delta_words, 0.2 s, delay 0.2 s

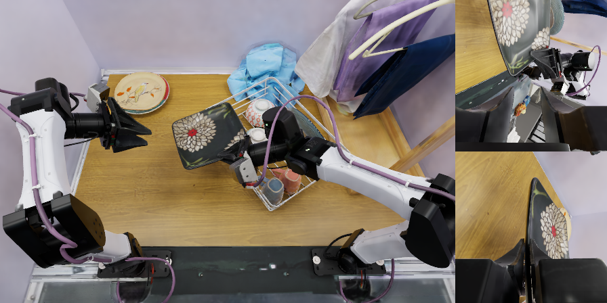R -14 645 348, -93 37 -6, -34 -76 55, 7. L -205 562 365, 79 48 37, 43 -88 22, 36. Camera 853, 0 87 49, 100 0 0

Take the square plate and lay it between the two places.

R left 14 up 43 away 6 tipaway 8 ccw 3 tipleft 7 close 7 L right 0 tipaway 0 open 1
